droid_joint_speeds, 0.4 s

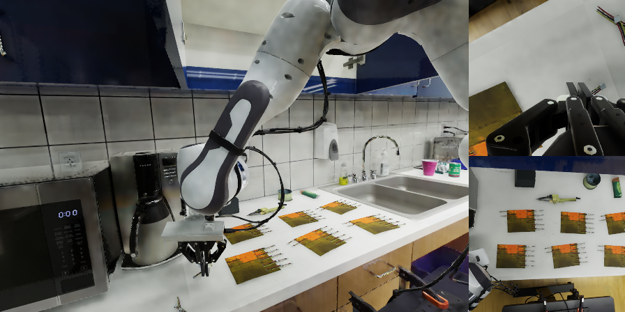R joints 46 29 -3 -121 2 148 67, 426 387 50, 0 -2 -100, 45 89 -1, 7. Camera -46 487 424, 91 -39 -13, -40 -91 -5

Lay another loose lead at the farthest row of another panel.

[-0.05, 0.00, -0.01, 0.01, 0.00, -0.01, -0.06, 1.00]
